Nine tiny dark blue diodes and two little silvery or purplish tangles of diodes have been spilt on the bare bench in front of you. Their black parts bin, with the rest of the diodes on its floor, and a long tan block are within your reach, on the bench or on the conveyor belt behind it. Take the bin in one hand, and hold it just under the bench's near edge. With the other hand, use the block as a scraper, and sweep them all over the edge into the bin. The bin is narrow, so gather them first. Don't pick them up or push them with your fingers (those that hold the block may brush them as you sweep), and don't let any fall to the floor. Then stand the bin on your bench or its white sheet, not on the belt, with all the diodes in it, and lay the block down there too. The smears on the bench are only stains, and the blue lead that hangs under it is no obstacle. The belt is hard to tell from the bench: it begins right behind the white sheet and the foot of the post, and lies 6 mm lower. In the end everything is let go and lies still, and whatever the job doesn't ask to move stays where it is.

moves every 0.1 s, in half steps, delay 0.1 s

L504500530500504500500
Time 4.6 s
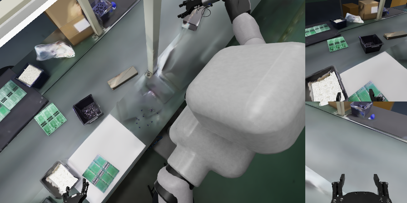C575 R535679447422561514517498599070e610642361 L407678205467560573592502540071e509624158

L509502560501510502500
L512502577503514501500
L507502547503508501500
L509500549501508502500e488488496
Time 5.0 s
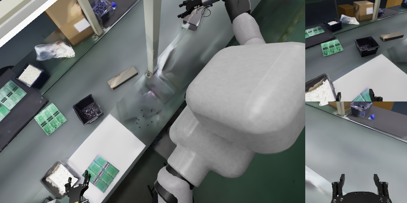C575 R535679447422561514517498599070e610642361 L408678215471559575594502535071e508624158

L508502563501508502500e484488496
L516504577500512500500
L510502548502508499500
L509500549503510501500
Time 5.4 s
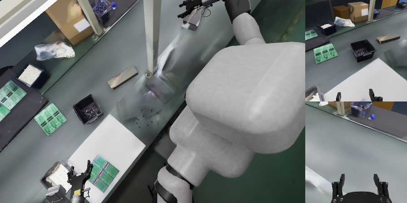C575 R535679447422561514517498599070e610642361 L410678227474558577595503530071e505623158

L510502562501510502500
L512500577503512501500
L509500549503508501500
L509500549500508500500
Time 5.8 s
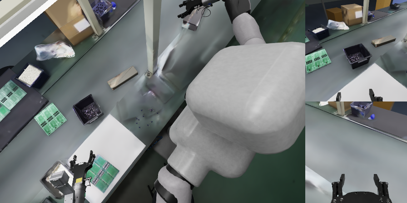C575 R535679447422561514517498599070e610642361 L411679238479557579597503524071e500623158

L511502564500510500500
L514500578503514501500
L509500546503508501500
L507500547500510500500
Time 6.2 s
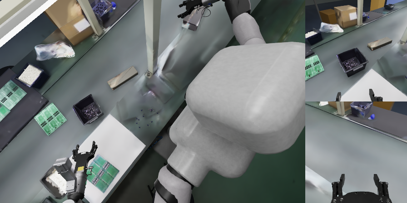C575 R535679447422561514517498599070e610642361 L413679249484557581598503518071e494623159

L509504565498512501500
L511504575498514501500
L510502548500510500500
L509502546498512501500
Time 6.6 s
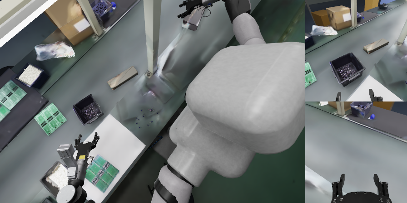C575 R535679447422561514517498599070e610642361 L414680261489557581599503511071e485621161

L510506562496516500500
L511508573496518500500
L507506542496512500500
L506508541494514501500
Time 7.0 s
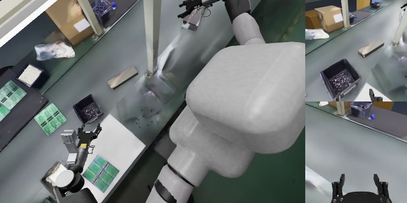C575 R535679447422561514517498599070e610642361 L416681273497559581600503501071e473616165

L504510549494514501500
L502508534490514503500
L500504547492514502500e493582527
L502502569492520502500e487606548
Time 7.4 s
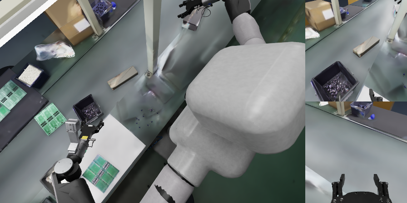C575 R535679447422561514517498599070e610642361 L418685280505564576599503490071e464615171

L504500584495524503500
L499496568496518505500
L503502563493520504500
L507512566487526506500
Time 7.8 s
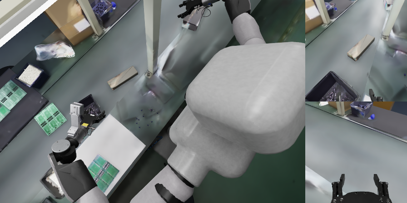C575 R535679447422561514517498599070e610642361 L420687293515570570597504475071e460631182

L503506555492518502500
L503504555493518504500
L504516561485524507500
L507508554490518503500
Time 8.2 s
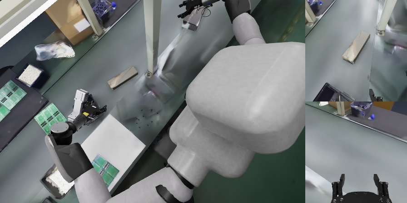C575 R535679447422561514517498599070e610642361 L421690303523577560591504459071e454636196

L505504555492518507500
L505516558487524510500e463482578
L509508553491520505500e467476562
L501510548491518508500
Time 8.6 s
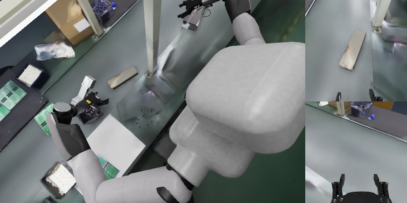C575 R535679447422561514517498599070e610642361 L423693315528582550584505446071e448636211

L505518558487524510500
L510510550492520507500
L506508548492518507500e484470566
L502516546491518508500e485464572
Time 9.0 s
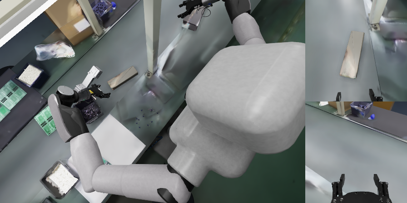C575 R535679447422561514517498599070e610642361 L424696324530586540575505434071e444634226

L503510547492518510500
L500504528494510506500
L502506522496510505500
L502508522496510505500
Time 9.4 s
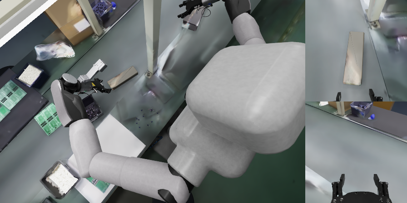C575 R535679447422561514517498599070e610642361 L425698332529590533567505426071e443629237

L505506523496510505500e497472537
L501506518496508505500e495468531
L493506511495506508500
L497504511498504504500
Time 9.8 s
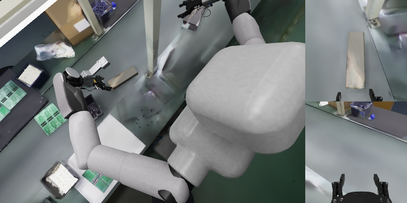C575 R535679447422561514517498599070e610642361 L426699336529591529562505422071e443625244

L500502512499504503500
L501502509498504501500
L501504509498504501500e499478522
L499504510498504504500e498476520
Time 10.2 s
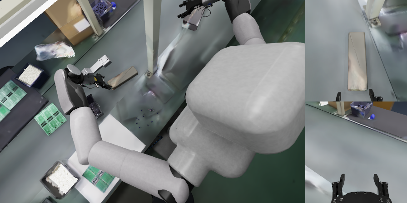C575 R535679447422561514517498599070e610642361 L426700338529592528560505420071e443624248

L494502501496504505500
hold
hold
hold
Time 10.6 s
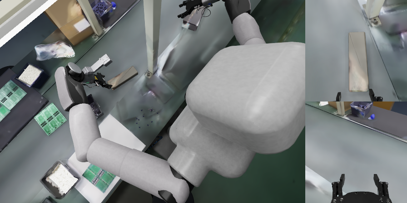C575 R535679447422561514517498599070e610642361 L426700339528593526559505419071e443622250

hold
L523512512
L550524524496500498500
L547522520495502496500
L547520520495502496500
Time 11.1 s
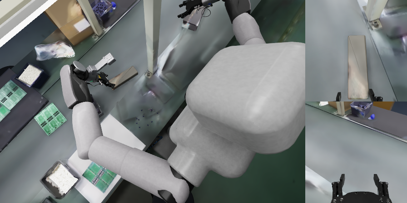C575 R535679447422561514517498599070e610642361 L431703342528593525559504419071e444623252

L551526523495498496500
L545522520
L525526510e508496516
L514532508e509498518
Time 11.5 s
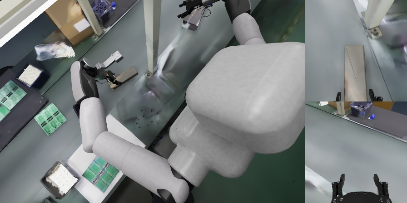C575 R535679447422561514517498599070e610642361 L440707346531592523559500419071e447625257

L507538503
L511536507
L509526504
L504510500
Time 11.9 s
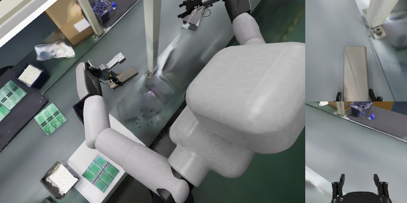C575 R535679447422561514517498599070e610642361 L442713348530593523559500419071e449626260

hold
L500502500500500500460
L500502500500500500460
L499502498498500501460
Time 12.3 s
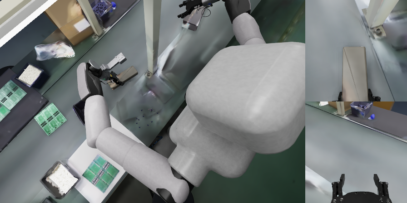C575 R535679447422561514517498599070e610642361 L442714348531593522559500419062e449626260

L499502498498500501460
L500502500500500500460
L500472500
L500442500
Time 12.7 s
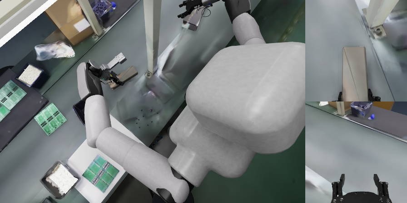C575 R535679447422561514517498599070e610642361 L442713347530593522559500419062e449626260

L499450503
L501476506
L504494502
L504494502
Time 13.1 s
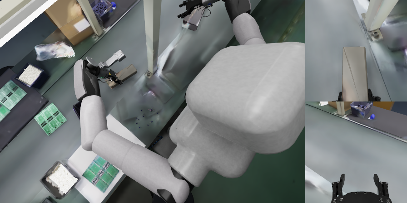C575 R535679447422561514517498599070e610642361 L442707347530593522559500419062e447623258

L504496502
L504496502
L501496502
L501496502
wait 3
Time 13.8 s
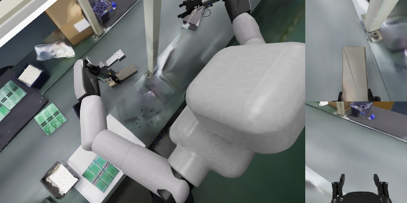C575 R535679447422561514517498599070e610642361 L442707348530593522559500419062e446623256

hold
L508500471
L520502444500496500490
L522504433
L527504432500496500490
L526504431
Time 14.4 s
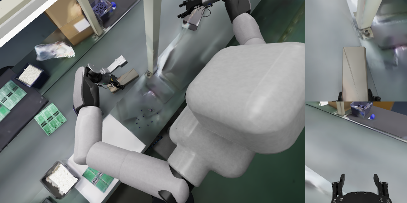C575 R535679447422561514517498599070e610642361 L445706337529593523561501421062e442623245

L526506431499496498490
L527506432
L527504432500496500490
L525504433500496500490
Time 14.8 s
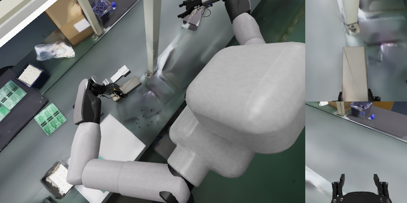C575 R535679447422561514517498599070e610642361 L450707324528593524564500423062e440623230

L526504431499496498490
L526504431499494498490
L525504433
L516504460
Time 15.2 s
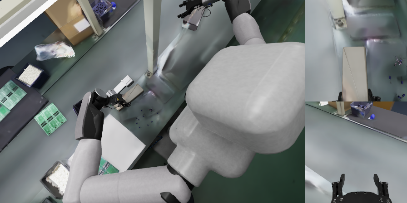C575 R535679447422561514517498599070e610642361 L455707310528593525566500425062e440622216

L514508466500498500490
L515510463
L516510457499498498490
L513508467
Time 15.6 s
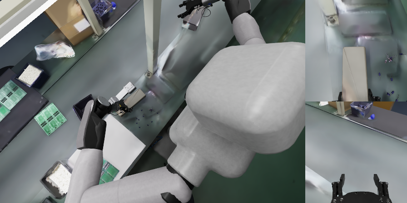C575 R535679447422561514517498599070e610642361 L457708303528593526567501426062e441621208

L511508472500498500490
L509506480
L506512487
L503516493
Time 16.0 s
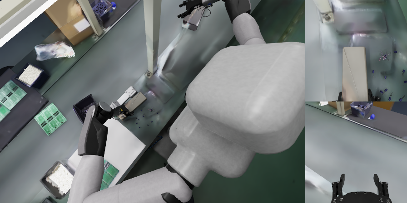C575 R535679447422561514517498599070e610642361 L459708299527593526568501427062e442620204

L503516493
L500516496
L501516497
L501516497
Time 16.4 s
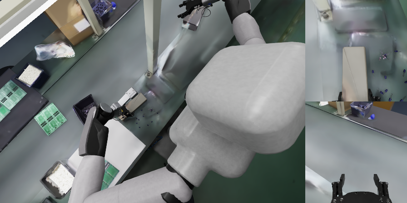C575 R535679447422561514517498599070e610642361 L459711298527592526568501427062e443621204

L502512496
L501508497
L501506497
L501506497
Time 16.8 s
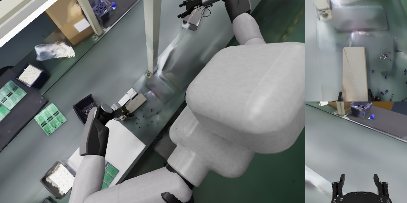C575 R535679447422561514517498599070e610642361 L459712298527592526568501427062e443621204

L501506497
L499504498
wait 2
R496504470500496500500 L499502498498498501514
R490506441500492500500 L499502498498498501509
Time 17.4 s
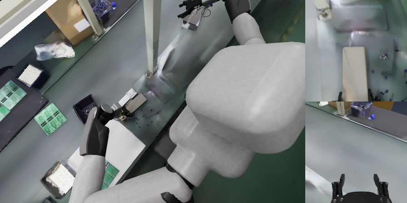C575 R535678446422560514516498599070e611642360 L459712298527593526568501427062e443622204

R489514425498490501500 L500502500500500500507
R495512449497494499500e536490478
R495512449497494499500e540482481 L497482495
R497516437500490496500 L493464492
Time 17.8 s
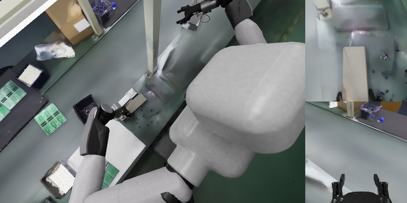C575 R532679435420559510511498599070e616644354 L459712297527593526568500427069e443621204

R492516425499488498500 L489452497500498500500
R495510449500494500500 L491466501
R495510449499494498500e527490479 L488478500506490499466
R492510437499492498500e532486476 L484482496507482496466
